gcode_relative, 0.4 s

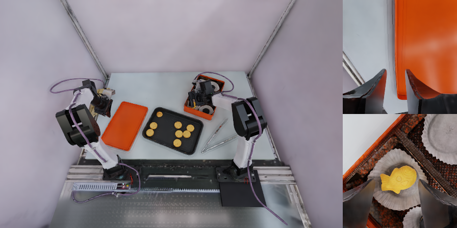R 447 -113 45, 55 36 -75, 39 -91 -14, 62. L 335 440 86, 24 -8 -97, -28 -96 1, 27. Camera -119 13 857, 51 3 -86, 1 -100 -3

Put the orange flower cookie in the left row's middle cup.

T1 G91 G1 X-9.3 Y26.8 Z52.8 A-2.0 B1.8 C1.8 S45.5
T2 G91 G1 X0.0 Y0.0 Z0.0 A0.0 B0.0 C0.0 S26.0
